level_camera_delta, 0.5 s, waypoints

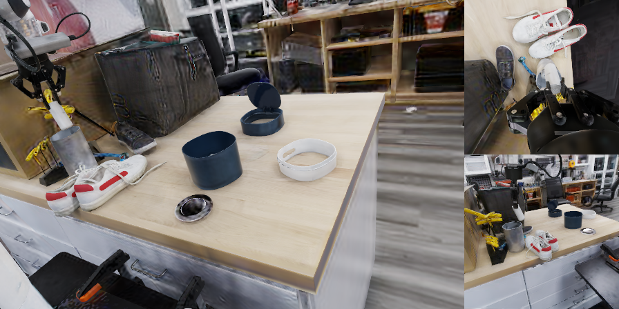R -547 178 831, -9 99 7, -70 -1 -71, 27. Camera 431, -10 47 88, 98 21 0

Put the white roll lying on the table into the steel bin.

R463498530507491506474
